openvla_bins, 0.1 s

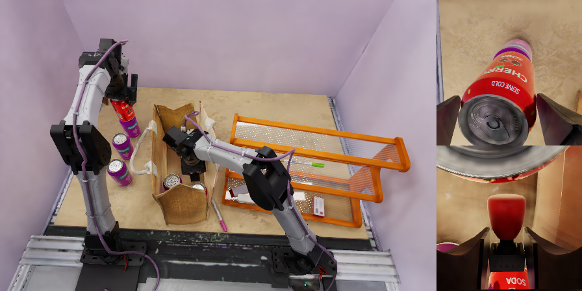R -91 97 914, -4 23 97, 99 -11 6, 34. L -368 -163 890, -22 12 97, 97 3 22, 82. Camera 860, 2 -55 -83

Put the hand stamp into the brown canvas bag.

129 128 125 127 129 127 140 129 122 120 134 127 128 235
